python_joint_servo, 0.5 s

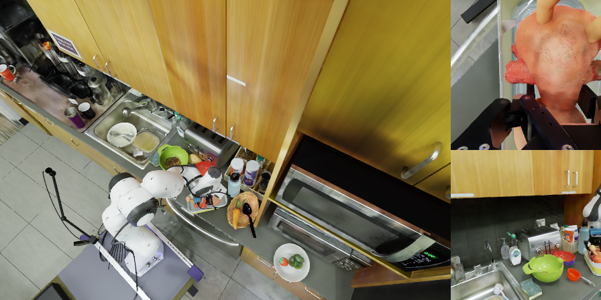R joints 9 3 -20 -147 7 140 20, 400 -72 70, -15 9 -98, 62 79 -2, 49. Camera 65 -488 1566, 38 32 -87, 63 -77 0
arm.servo_j([0.153, 0.050, -0.353, -2.560, 0.121, 2.443, 0.355])
arm.gripper.move(0.049)

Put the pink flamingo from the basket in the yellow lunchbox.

arm.servo_j([0.132, -0.337, -0.345, -2.631, -0.100, 2.219, 0.480])
arm.gripper.move(0.048)
